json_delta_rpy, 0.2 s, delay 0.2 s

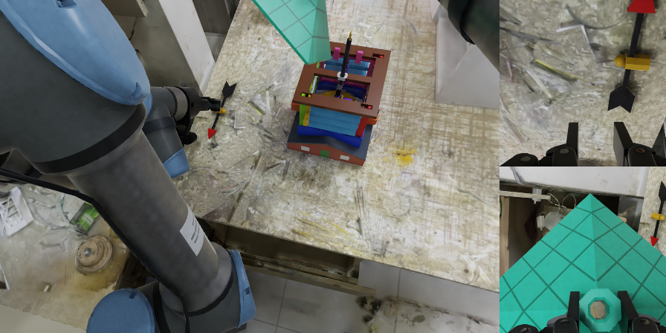R 569 45 544, 1 79 -62, 10 -62 -78, 27. L 548 318 154, 59 -17 -79, 10 99 -14, 26. Camera 91 7 885, 36 21 -91, 23 -96 -13

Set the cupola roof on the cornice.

{"right": {"position": {"x": 1.9, "y": -1.9, "z": 4.5}, "rotation": {"roll": -1.0, "pitch": -1.8, "yaw": 1.7}, "grip": 0.00}, "left": {"position": {"x": 1.8, "y": 4.1, "z": -11.2}, "rotation": {"roll": 1.5, "pitch": -1.3, "yaw": 0.5}}}
